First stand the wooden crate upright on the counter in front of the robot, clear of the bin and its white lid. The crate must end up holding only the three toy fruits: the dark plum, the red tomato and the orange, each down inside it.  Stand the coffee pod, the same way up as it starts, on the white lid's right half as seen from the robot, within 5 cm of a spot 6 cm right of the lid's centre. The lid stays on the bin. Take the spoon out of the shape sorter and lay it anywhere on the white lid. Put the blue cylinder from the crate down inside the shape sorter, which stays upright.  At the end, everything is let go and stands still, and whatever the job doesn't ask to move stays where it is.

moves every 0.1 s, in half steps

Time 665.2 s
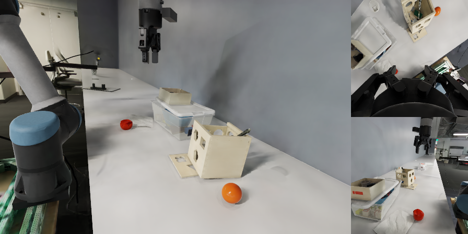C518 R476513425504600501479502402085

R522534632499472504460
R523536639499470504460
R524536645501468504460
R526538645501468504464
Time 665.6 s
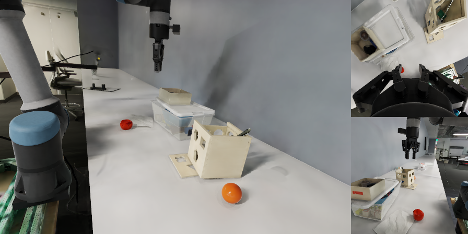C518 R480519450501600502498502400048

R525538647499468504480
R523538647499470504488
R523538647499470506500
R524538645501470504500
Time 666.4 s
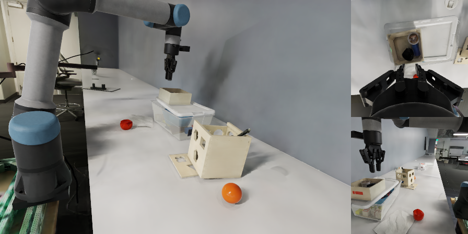C518 R490532503496600501536503407032

R516534619499474504500
R514528600499478504500
R508520565499486504500
R504516543500490502500
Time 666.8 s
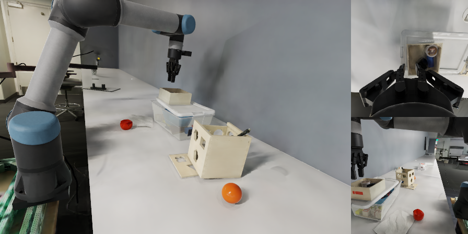C518 R493536520494600500547503412032

R499510518
R499506508
R498504500
R498504500
R498504500
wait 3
R498514502
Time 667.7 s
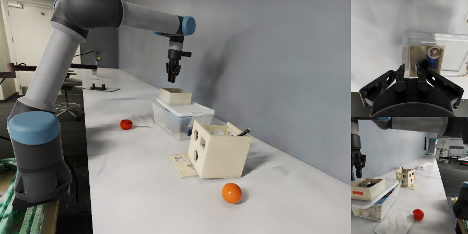C518 R493537521494600500548503412032

R496524501
R494546501
R494560501
R494564501
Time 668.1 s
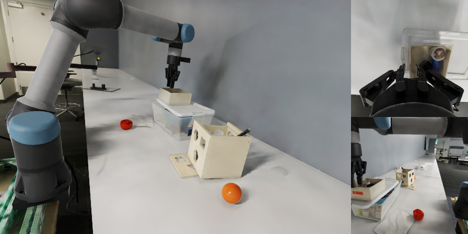C518 R492546522493600500548503413032

R494560501
R496542499
R498530500
R500512500
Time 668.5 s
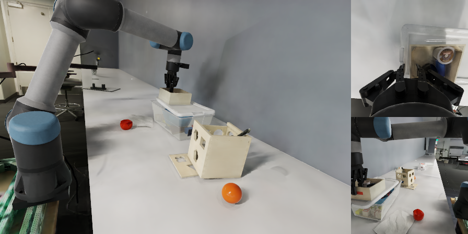C518 R491553521494600500549503413032

R500508500
R500502500500502500468
R500502500500502500468
R500502500500500500469
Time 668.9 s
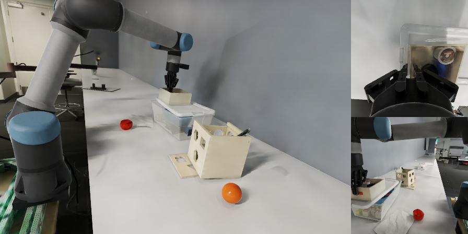C518 R491553522494600500548503412010

R500502500500500500484
R500502500500500500495
R500502500500500500495
R498500500500500500495
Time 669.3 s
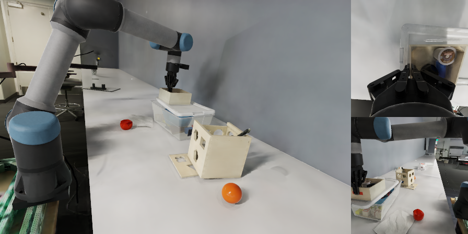C518 R491554522494600500548503412005

hold
hold
hold
hold
R498484500
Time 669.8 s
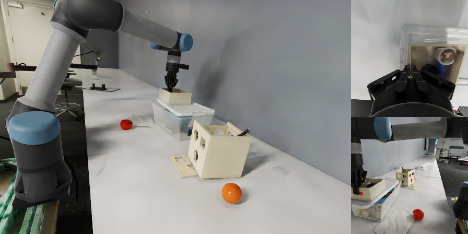C518 R491554522494600500548503412005

R498468500
R487438473
R477416447
R464436402501500496495
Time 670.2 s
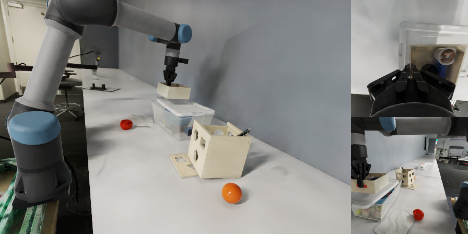C518 R488544515493600500548503412005

R459472374
R453498353501500494495
R454496353
R456496353501500494495
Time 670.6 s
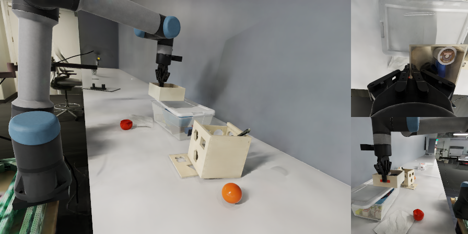C518 R479544490495600500548502412005

R456498353
R456500353501500494495
R454500353501500494495
R456520357499500494495
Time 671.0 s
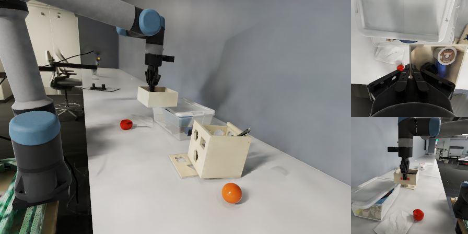C518 R471545463497600500548501413005

R459536362499500494495
R468580390
R477608416
R487628451
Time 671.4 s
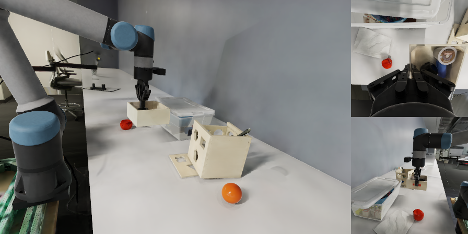C518 R464561445499600500549500413005

R491624464
R496602479
R497582481
R502550490
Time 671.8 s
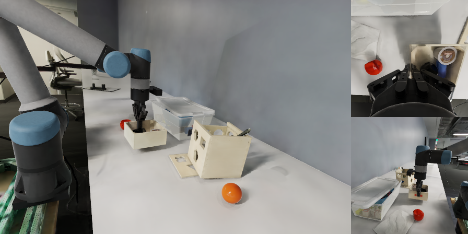C518 R463579441499600500549500413005

R501532492
R503516496
R503514496
R502508498
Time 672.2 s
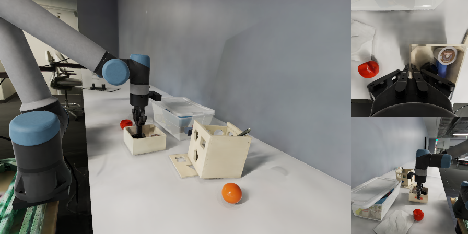C518 R463583440499600500549500413005

R504502499
R502498498500502498523
R504498499500502498523
R504498499500500498523
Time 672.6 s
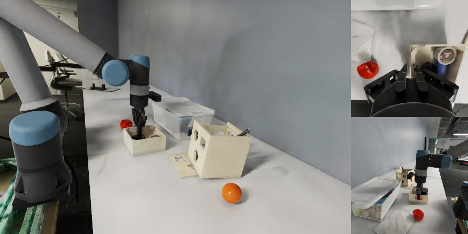C518 R463584440500600500548500412022

R504496499500500500511
R502496498
hold
hold
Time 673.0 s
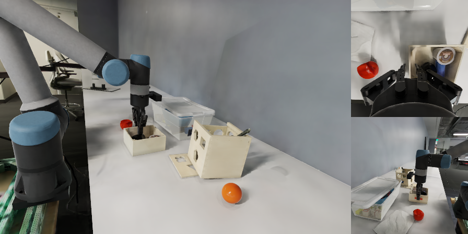C518 R463583440500600500548500412028

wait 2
R500484500
R500470500
R505434497
R507410493
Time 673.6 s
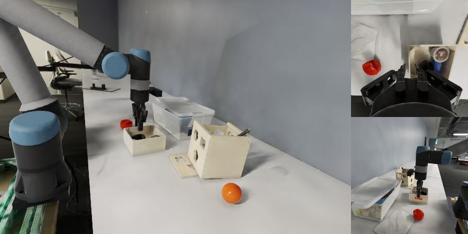C518 R463576440499600500548500412028

R523422478500530498528
R533458466500560498528
R543488453500582500528
R546492450500580500514
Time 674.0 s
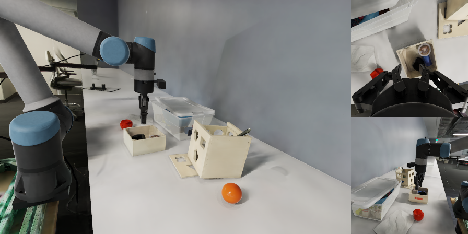C518 R469568433500600500514500401055

R546494450500574500500
R543496455500568500500
R531496467500550500500
R520498479500534500500
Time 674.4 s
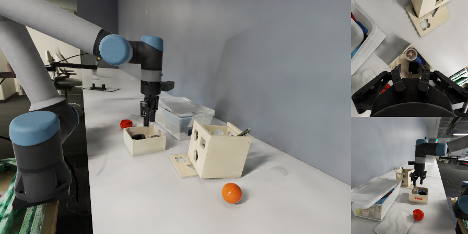C518 R476568426500600500475500403056

R508498491500514500500
R505500497
hold
hold
R502516500
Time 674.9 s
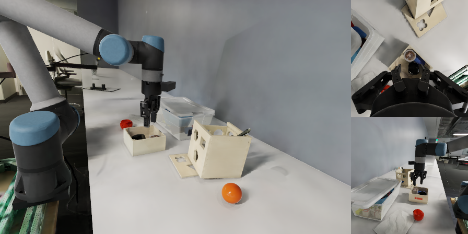C518 R477568425500600500471500404056

R504534499
R504552499500498500500
R504556499
R500556500
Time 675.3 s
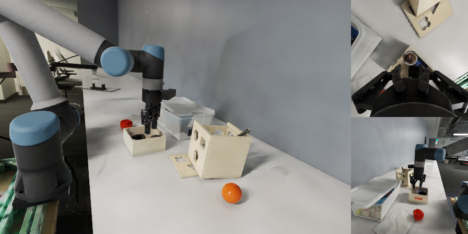C518 R478576425501600500472500404056

R500552500
R502536498
R507524497
R505510497
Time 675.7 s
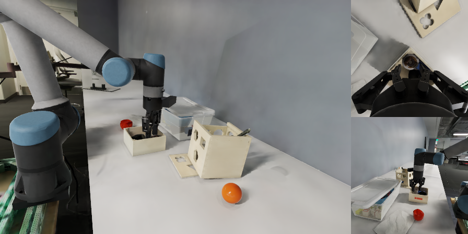C518 R479582425501600500472500404056

R500508498
R498504500500498502460
R498504500500498500460
R498504500500500500460
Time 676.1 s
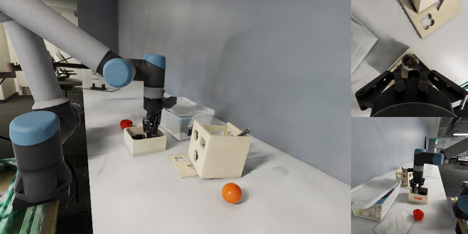C518 R479582424501600500472500404045

R498504500500500500460
R498504500500500502460
R498504500500500502460
R498504500
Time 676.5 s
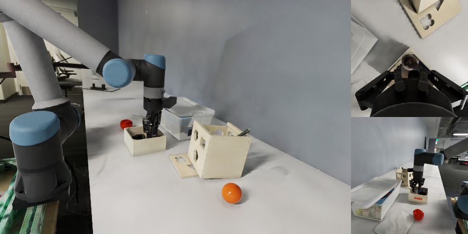C518 R479582424501600500472500404045

R498502500
R496502499
R496504499
R498504500
hold
R496488499
R496474499
R496434501
R497404504
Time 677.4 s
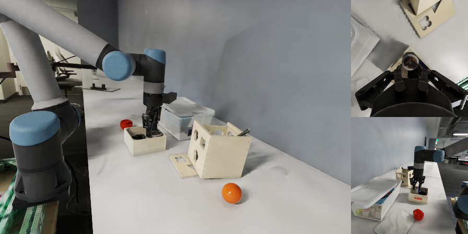C518 R478575424500600500472500404045

R507372516
R516364525
R532368549
R541378565
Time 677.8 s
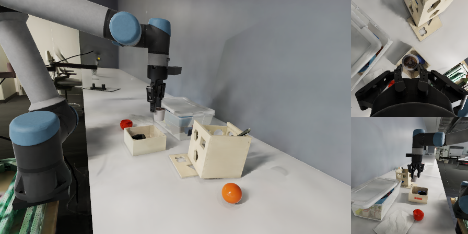C518 R482551430500600500472500404045

R558420594
R567452610
R572486624
R574496626
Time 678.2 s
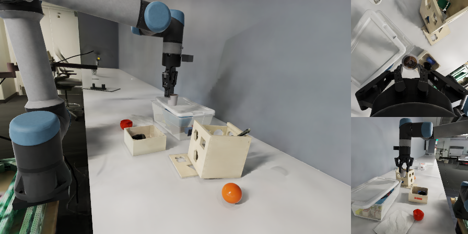C518 R494543450500600500472500404045

R574504626
R574504626
R571504621
R568506617
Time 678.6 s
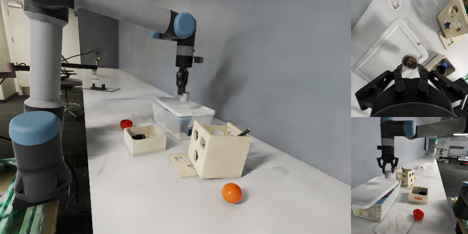C518 R508544472500600500472500404045

R546528582
R527548552
R506550520
R502536511
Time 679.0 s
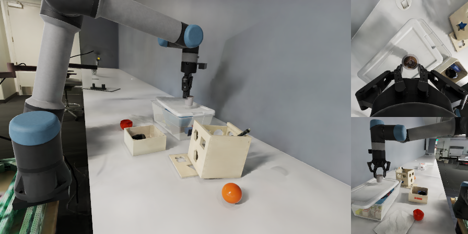C518 R513550481500600500472500404045

R498524502
R498520502
R498514502
R498508502
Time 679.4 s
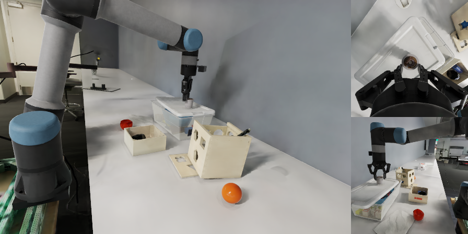C518 R513553481500600500472500404045

R498504502500498500519
R498504502500498500519
R498502502500500500519
R498500500500500500514
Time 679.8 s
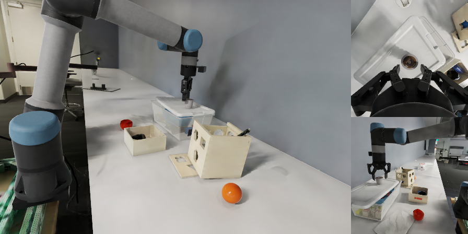C518 R513554481500600500472500404063

hold
hold
hold
hold
R500484500
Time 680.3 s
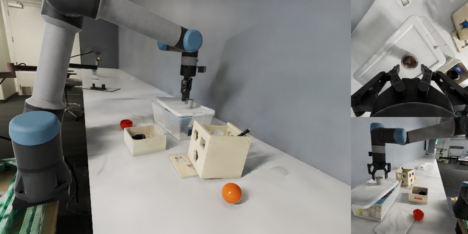C518 R513554481500600500473500404064

R498470502
R497434493
R497406485
R510420435495504493500
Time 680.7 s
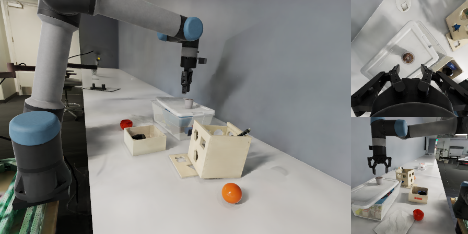C518 R512542479500600500472500404064

R525456391490508490500
R537488356487510485462
R539494357488510488462
R537498356488508488463
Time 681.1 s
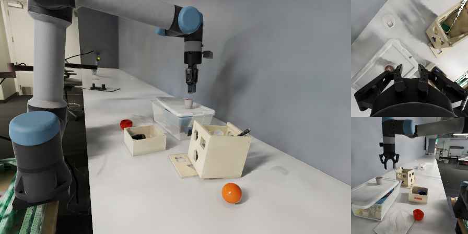C518 R518539455508599492467495406040

R537498358488508488478
R535498358488508488494
R535500356488510488500
R535500356488510488500
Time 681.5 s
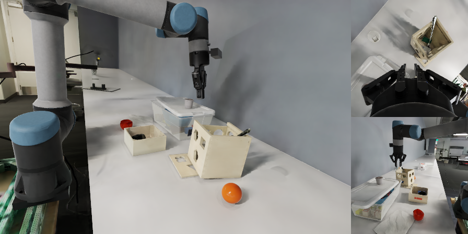C518 R525539429515598484461491408026

R537500356488508488500
R536510362488508488500
R535520368488508490500
R529536398493506493500
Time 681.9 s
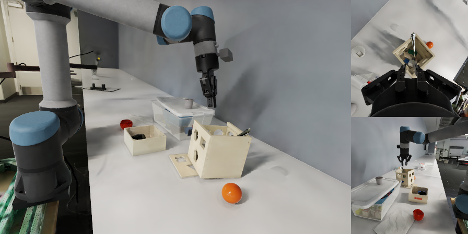C518 R531542405521595476456487411026

R527542422
R519538455
R512528470
R504516489
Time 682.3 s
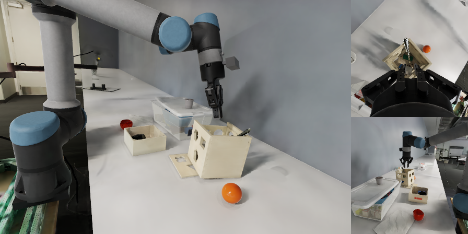C518 R534547397522594475455487412026

R501510494
R500504498
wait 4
R509516496500490502500
R516530493500480502500
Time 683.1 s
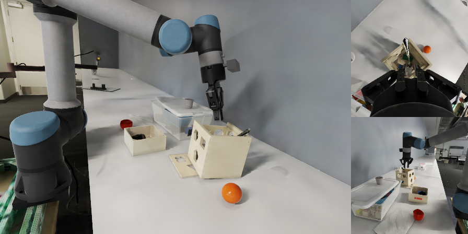C518 R535549396522595476458487410026

R525554486500474500500
R528566483500476500500
R526576480500484500500
R522574482500494500500
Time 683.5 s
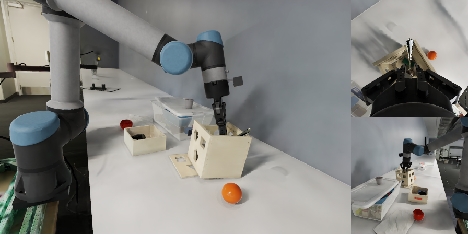C518 R540561393525595479470487405026

R514558488
R510540492
R505518497
R503508496
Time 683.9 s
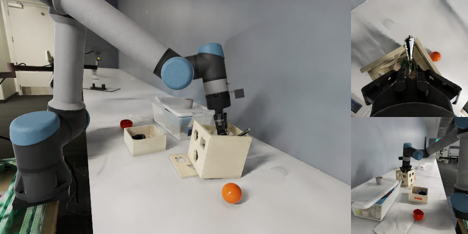C518 R542568391525595479470487406026

R500500500500500500474
R500500500500500500474
R500500500500500500475
R502500500500500500490
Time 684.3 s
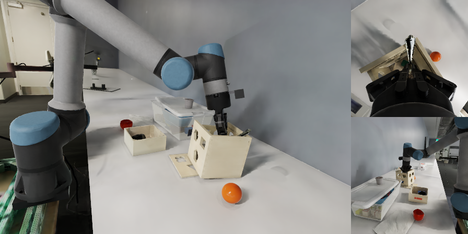C518 R542568391525595479470487406009

R502500500500500500491
R502500500500500500491
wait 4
R506488499499500496491
R511478498498500491491
R516464499497498485491
R519456497495498481491
R519452497494498478491
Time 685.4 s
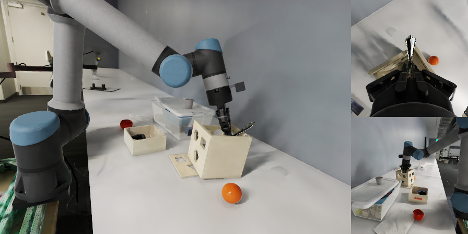C518 R545562391534591478469488406009

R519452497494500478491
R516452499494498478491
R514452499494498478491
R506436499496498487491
